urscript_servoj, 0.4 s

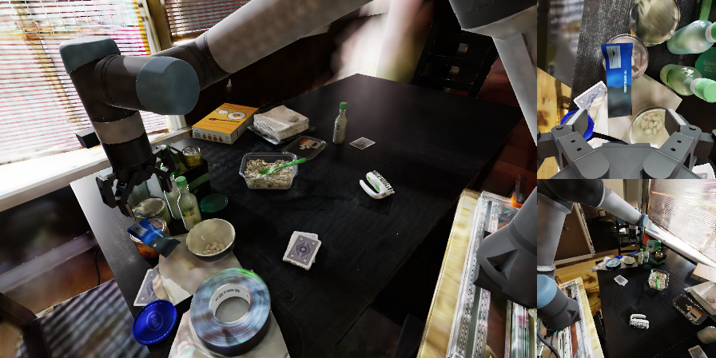R joints -164 -52 78 -116 -90 14, 653 325 182, 0 0 -100, 4 -100 0, 85. Camera 191 499 542, 50 -63 -60, -80 -60 -4
servoj([-2.8651, -0.9067, 1.3548, -2.0225, -1.5691, 0.2388])
rq_move(0)

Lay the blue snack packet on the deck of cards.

servoj([-2.8517, -0.8644, 1.3071, -2.0089, -1.5722, 0.2260])
